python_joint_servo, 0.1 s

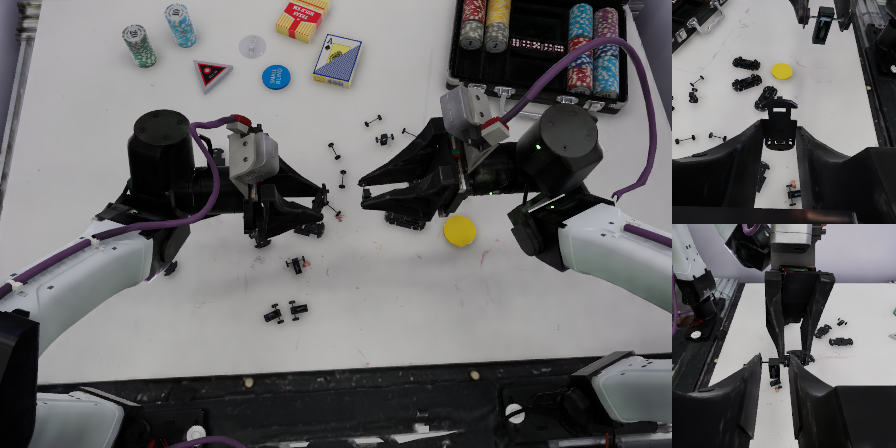R joints 22 82 36 55 -69 8, 245 -31 233, -2 100 7, 100 2 -1, 28. L joints -22 87 39 29 64 13, 268 38 159, 4 -99 -15, -100 -5 7, 28. Camera -24 28 803, 37 -2 -93, -7 -100 0
right.servo_j([0.386, 1.431, 0.620, 0.959, -1.197, 0.141])
right.gripper.move(0.028)
left.servo_j([-0.384, 1.513, 0.678, 0.500, 1.124, 0.229])
left.gripper.move(0.028)

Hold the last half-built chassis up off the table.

right.servo_j([0.399, 1.437, 0.627, 0.956, -1.185, 0.139])
right.gripper.move(0.000)
left.servo_j([-0.442, 1.544, 0.533, 1.166, 1.093, -0.218])
left.gripper.move(0.000)
